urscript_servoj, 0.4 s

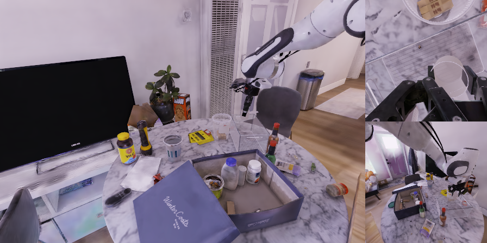R joints -20 37 -6 -91 17 134 123, 662 -284 180, 14 9 -99, 35 -94 -4, 42. Camera 249 586 600, 65 -61 -45, -70 -71 -5
servoj([-0.3565, 0.6514, -0.0997, -1.5918, 0.2982, 2.3324, 2.1527])
rq_move(132)

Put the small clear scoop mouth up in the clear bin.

servoj([-0.3274, 0.6660, -0.1217, -1.5862, 0.2962, 2.3673, 2.1897])
rq_move(249)
